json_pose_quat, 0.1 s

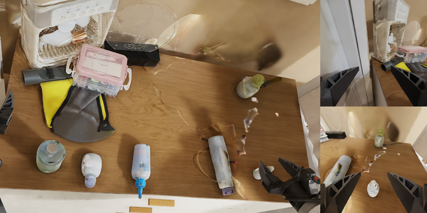R 366 -417 72, 80 19 -56, 23 -97 0, 67. L 463 330 99, 93 -21 -29, -23 -97 -3, 90. Camera 131 207 873, 39 -31 -87, 1 -94 34
{"right": {"position": [0.366, -0.417, 0.072], "rotation": [0.054, -0.878, -0.104, -0.464], "gripper": 0.067}, "left": {"position": [0.463, 0.330, 0.099], "rotation": [0.057, 0.797, -0.101, 0.592], "gripper": 0.090}}

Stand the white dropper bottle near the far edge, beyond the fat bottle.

{"right": {"position": [0.310, -0.429, 0.067], "rotation": [0.052, -0.882, -0.104, -0.456]}}
